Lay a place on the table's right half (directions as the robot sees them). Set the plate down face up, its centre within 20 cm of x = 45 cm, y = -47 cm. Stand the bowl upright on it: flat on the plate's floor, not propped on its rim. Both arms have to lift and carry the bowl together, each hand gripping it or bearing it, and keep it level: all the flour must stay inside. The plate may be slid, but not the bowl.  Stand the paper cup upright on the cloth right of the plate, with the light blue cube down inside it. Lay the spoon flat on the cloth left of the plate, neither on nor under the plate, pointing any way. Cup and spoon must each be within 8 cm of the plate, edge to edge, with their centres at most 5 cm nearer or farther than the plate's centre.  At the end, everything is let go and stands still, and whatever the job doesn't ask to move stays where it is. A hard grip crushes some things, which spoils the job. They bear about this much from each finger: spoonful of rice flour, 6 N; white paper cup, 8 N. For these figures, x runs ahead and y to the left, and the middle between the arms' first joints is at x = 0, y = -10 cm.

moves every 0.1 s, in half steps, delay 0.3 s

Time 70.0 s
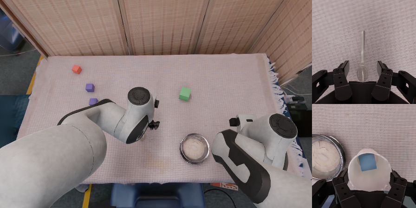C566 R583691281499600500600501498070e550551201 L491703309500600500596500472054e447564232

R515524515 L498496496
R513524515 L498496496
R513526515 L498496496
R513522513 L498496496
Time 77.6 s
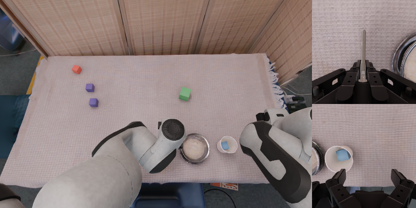C566 R605680283503600502600497498085e553550199 L517709283500600499600500496009e458565225

L506514504
L504510504
L504506504
L506500504
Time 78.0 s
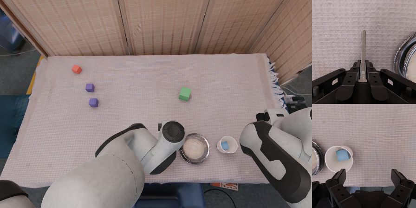C566 R605680283503600502600497498085e553550199 L517712282500600499600500498009e460567226

L506496504
L506494504
L506494504
L506494504
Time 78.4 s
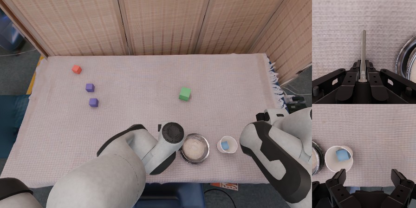C566 R605680283503600502600497498085e553550199 L517714282500600499600500498009e461567227

L504496504
L502496502
hold
hold
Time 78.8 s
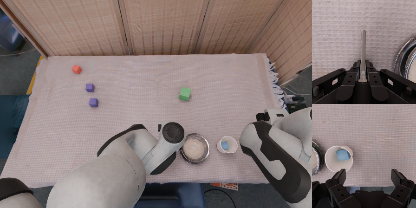C566 R605680283503600502600497498085e553550199 L518713283500600500600500500009e461567227

hold
L496500500
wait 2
L498500500500500502519
L498500500498500502519
L498500500498500502519
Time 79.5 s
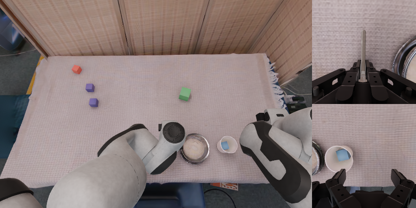C566 R605680283503600502600497498085e553550199 L518713283500600500600500500009e461567227

L498500500500500502510
hold
hold
hold
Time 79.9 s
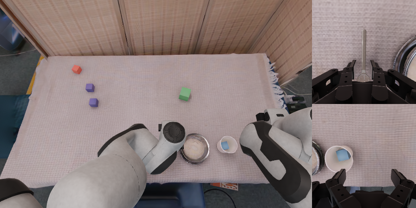C566 R605680283503600502600497498085e553550199 L518713283500600500600500500028e461567227

hold
hold
hold
hold
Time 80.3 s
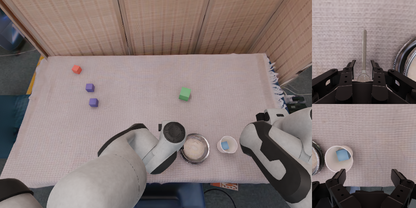C566 R605680283503600502600497498085e553550199 L518713283500600500600500500028e461567227

L500484500
L500466500
L494434502
L490404500
L476380499
L466366494
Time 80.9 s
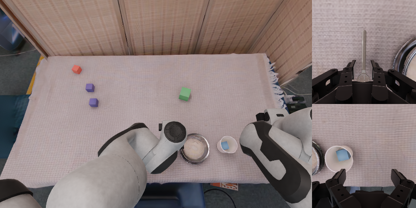C566 R605680283503600502600497498085e553550199 L518712283499600500600501500028e461567226

L458380490500502498540
L455398486500502498540
L461438482500502498540
L471470483498502498540
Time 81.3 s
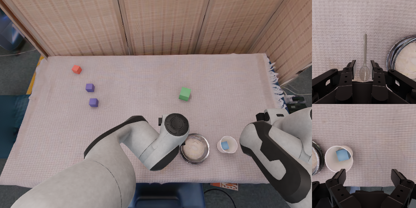C566 R605680283503600502600497498085e553550199 L517697285499600500600501500030e454561221

L479492485498504498534
L485502487498504498525
L486504489498504498516
L488502491500504498506
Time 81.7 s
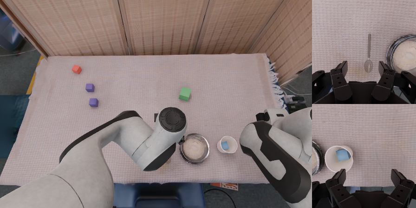C566 R605680283503600502600497498085e553550199 L514686285499600500600501501065e446556215

L490498494
L496496496
L500494498
L504496500
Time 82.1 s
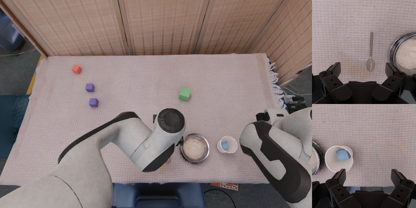C566 R605680283503600502600497498085e553550199 L512687283498600499600502500085e446556215

L506500500
L504502500
L504504500
hold
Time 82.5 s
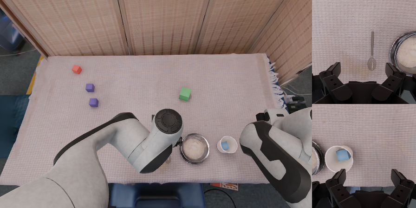C566 R605680283503600502600497498085e553550199 L511686283499600500600501499085e445556214

hold
hold
hold
hold
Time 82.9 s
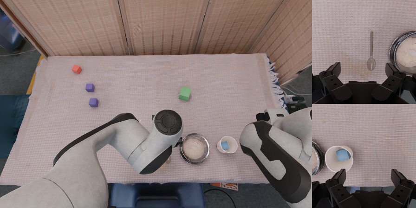C566 R605680283503600502600497498085e553550199 L511686283500600500600500499085e445556214

hold
hold
hold
hold
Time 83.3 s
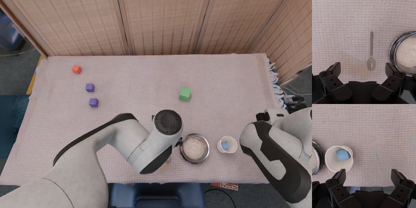C566 R605680283503600502600497498085e553550199 L511686283500600500600500499085e445556214

hold
hold
hold
hold
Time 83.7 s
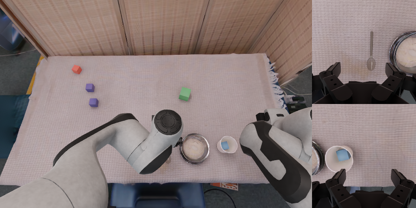C566 R605680283503600502600497498085e553550199 L511686283500600500600500499085e445556214

hold
hold
hold
hold
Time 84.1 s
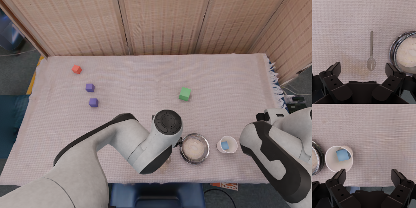C566 R605680283503600502600497498085e553550199 L511687283500600500600500499085e445556214

done
